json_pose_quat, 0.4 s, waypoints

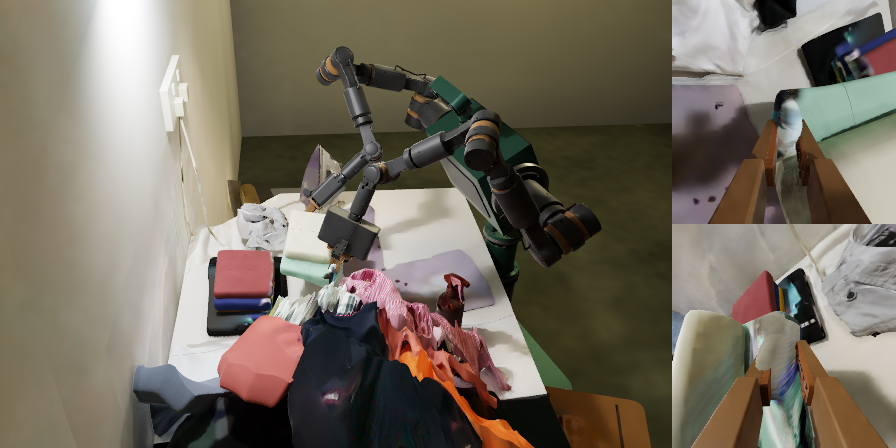R 523 -98 172, 80 9 -59, -34 -74 -58, 13. L 513 141 160, 38 2 -93, 70 -66 27, 11. Camera 996 1472 1264, -28 -77 -56, -94 34 0
{"right": {"position": [0.523, -0.098, 0.172], "rotation": [0.199, -0.841, 0.298, -0.405], "gripper": 0.013}, "left": {"position": [0.513, 0.141, 0.160], "rotation": [0.071, 0.892, 0.408, 0.179], "gripper": 0.011}}

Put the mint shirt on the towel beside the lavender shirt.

{"right": {"position": [0.500, -0.095, 0.164], "rotation": [0.198, -0.838, 0.310, -0.404], "gripper": 0.000}, "left": {"position": [0.496, 0.144, 0.154], "rotation": [0.059, 0.897, 0.403, 0.169], "gripper": 0.000}}
